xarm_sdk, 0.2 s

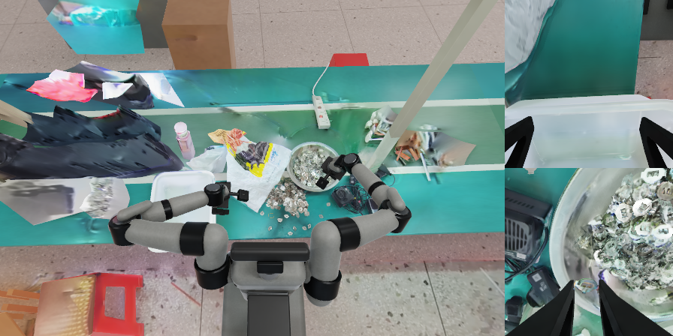R 470 -315 124, 14 -12 -98, 65 76 0, 20. L 305 170 193, 1 -1 -100, -100 4 -1, 89. Camera -159 29 1352, 48 2 -88, 0 -100 -2
right.set_servo_cartesian([470.5, -315.4, 123.6, -179.9, 10.7, 139.2])
right.set_gripper_position(194)
left.set_servo_cartesian([304.9, 170.4, 192.9, -179.5, -0.4, -92.1])
left.set_gripper_position(840)

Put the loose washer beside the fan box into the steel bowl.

right.set_servo_cartesian([510.9, -302.7, 96.7, -179.6, 9.9, 140.0])
right.set_gripper_position(0)
